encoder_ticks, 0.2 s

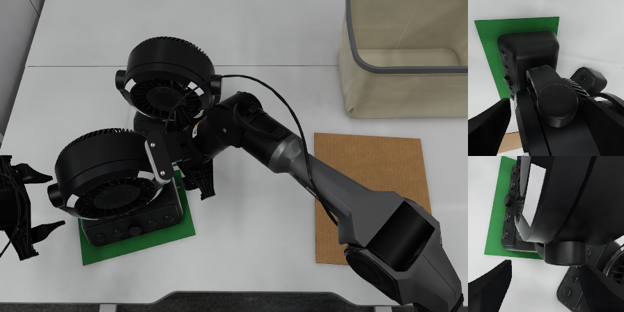R joints 47 124 -114 16 59 -73, 324 124 184, 9 50 -86, 89 34 29, 70. L joints 35 68 -45 -35 64 -59, 244 338 194, 43 -30 -85, 89 33 33, 75. Camera 0 3 854, 45 2 -89, 2 -100 -2
2584,3458,756,2230,2724,1216,70,2451,2821,1541,1652,2773,1373,75

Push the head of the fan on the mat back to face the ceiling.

2535,3384,899,2318,2618,1136,69,2449,2750,1508,1682,2823,1375,75
